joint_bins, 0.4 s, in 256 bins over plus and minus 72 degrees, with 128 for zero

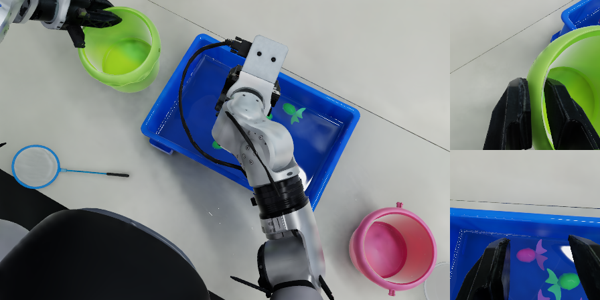R joints -60 -1 28 22 66 40 -55, 385 34 101, 71 14 -70, 9 -99 -11, 48. L joints -52 73 -30 23 -42 37 -52, 360 264 155, 54 -43 -73, -60 -80 2, 15. Camera 111 -44 744, 22 11 -97, 44 -90 0

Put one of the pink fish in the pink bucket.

130 131 131 136 123 119 133 157 133 126 128 134 129 119 128 0
